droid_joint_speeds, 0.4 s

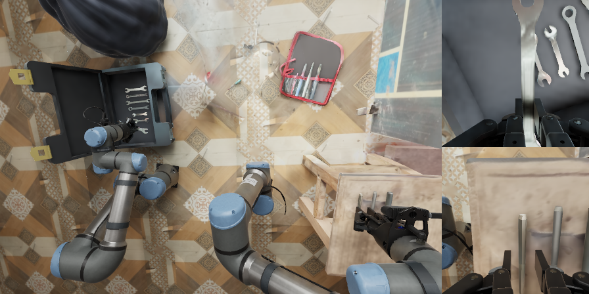R joints 13 -106 68 -52 -90 -84, 193 -534 555, 0 0 -100, 11 -99 0, 26. L joints 92 -112 138 -116 -89 -79, 288 424 126, 0 0 -100, 99 -17 0, 13. Camera 470 -143 1175, -21 9 -97, 10 -99 -12

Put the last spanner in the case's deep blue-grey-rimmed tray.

[0.00, 0.00, 0.00, 0.00, 0.00, 0.00, 0.70, 0.00, 0.42, 0.34, -0.76, 0.00, -0.78, 0.99]
